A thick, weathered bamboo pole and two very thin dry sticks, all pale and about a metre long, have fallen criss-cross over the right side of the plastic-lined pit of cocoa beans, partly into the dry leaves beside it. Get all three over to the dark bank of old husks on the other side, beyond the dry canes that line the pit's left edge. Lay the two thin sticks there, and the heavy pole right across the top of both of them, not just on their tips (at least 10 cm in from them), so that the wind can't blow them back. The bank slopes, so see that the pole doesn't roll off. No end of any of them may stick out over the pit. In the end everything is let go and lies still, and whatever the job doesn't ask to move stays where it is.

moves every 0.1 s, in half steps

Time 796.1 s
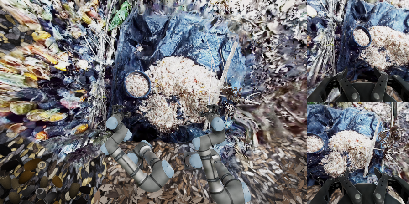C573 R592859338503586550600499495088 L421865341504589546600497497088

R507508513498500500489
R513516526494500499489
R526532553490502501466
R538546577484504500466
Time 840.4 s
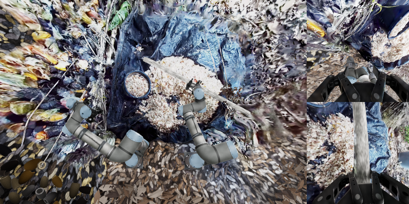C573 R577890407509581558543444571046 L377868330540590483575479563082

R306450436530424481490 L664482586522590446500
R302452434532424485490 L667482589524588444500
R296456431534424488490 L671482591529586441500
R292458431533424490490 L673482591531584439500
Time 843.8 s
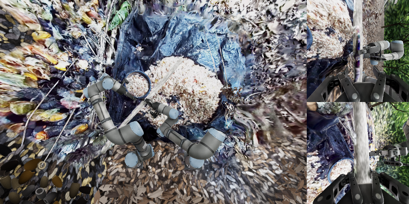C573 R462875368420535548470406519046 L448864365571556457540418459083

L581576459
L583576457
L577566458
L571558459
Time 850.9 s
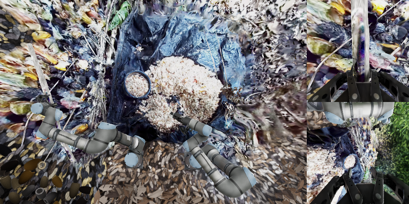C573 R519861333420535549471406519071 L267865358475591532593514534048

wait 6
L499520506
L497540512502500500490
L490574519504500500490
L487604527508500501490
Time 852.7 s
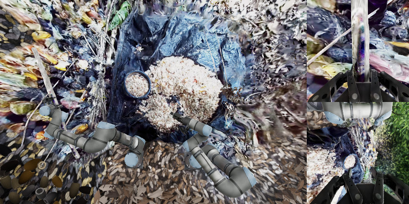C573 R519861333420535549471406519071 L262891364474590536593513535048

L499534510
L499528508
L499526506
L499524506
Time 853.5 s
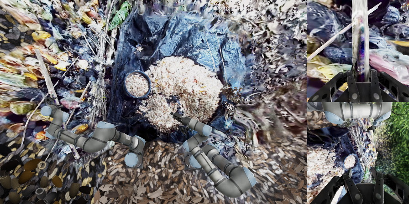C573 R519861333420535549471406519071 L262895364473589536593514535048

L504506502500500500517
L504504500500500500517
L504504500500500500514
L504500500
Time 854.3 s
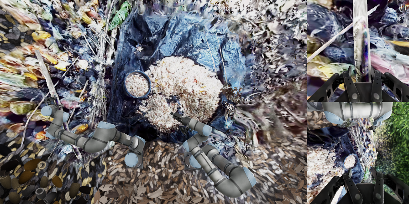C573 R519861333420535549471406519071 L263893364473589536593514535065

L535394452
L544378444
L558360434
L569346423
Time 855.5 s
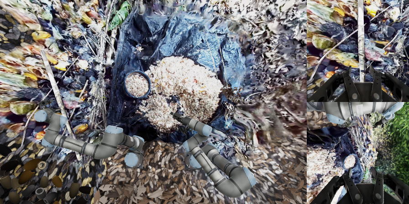C573 R519861333420535549471406519071 L280856346473589536593514535065

L502490496
L500494496
L500496498
hold
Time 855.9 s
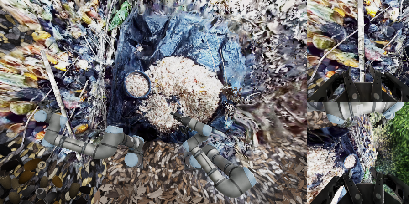C573 R519861333420535549471406519071 L280856345473589536593514535065

hold
hold
hold
hold
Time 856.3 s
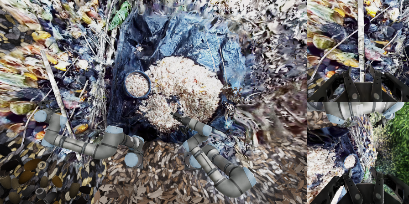C573 R519861333420535549471406519071 L280855345473589536593514535065

hold
hold
hold
hold
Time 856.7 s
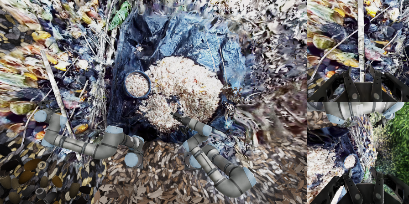C573 R519861333420535549471406519071 L280855345473589536593514535065

hold
hold
hold
hold
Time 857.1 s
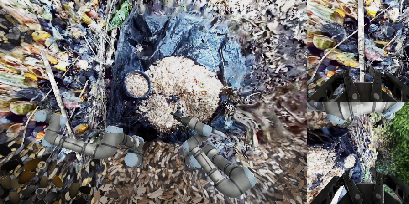C573 R519861333420535549471406519071 L280855345473589536593514535065

done
